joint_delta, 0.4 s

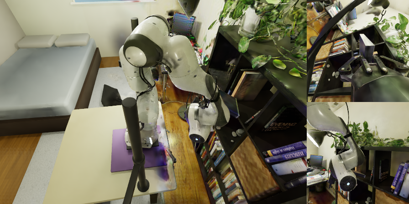R joints -4 -12 -24 -167 92 106 -50, 400 68 501, 57 81 -15, 32 -5 95, 26. Camera -35 -528 1156, 8 69 -72, 99 -12 0

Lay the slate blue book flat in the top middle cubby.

R473796476651414256242474
